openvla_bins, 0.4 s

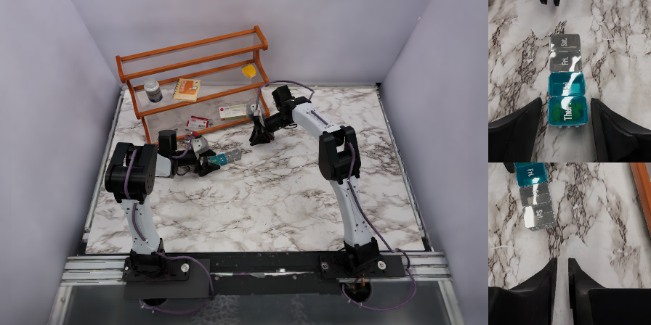R 29 -83 1095, -85 38 37, -16 -85 51, 15. L -106 -9 1076, 92 -12 38, 30 83 -47, 56. Camera 962, 1 -49 -87

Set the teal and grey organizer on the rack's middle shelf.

128 128 128 128 129 128 40 128 128 128 128 128 128 156
